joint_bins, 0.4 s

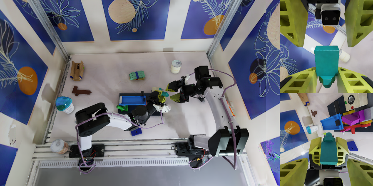R joints 1 71 66 -66 -55 34, 240 -166 239, 17 83 -54, -32 -47 -82, 55. L joints -69 109 49 67 -28 59, 258 -132 209, 76 -64 10, -31 -49 -82, 25. Camera -169 -15 949, 51 1 -86, -2 -100 -2

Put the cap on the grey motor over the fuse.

137 126 121 142 131 139 153 128 127 129 127 129 128 0
